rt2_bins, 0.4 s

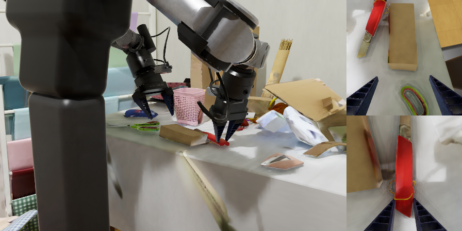R 297 -280 18, 17 39 -91, 92 -40 0, 30. L 278 -59 65, -12 -60 -79, -98 19 1, 87. Camera -682 -868 350, 76 61 -22, 62 -78 0

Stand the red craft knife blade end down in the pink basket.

0 129 128 128 129 129 128 255 130 137 141 128 128 128 40
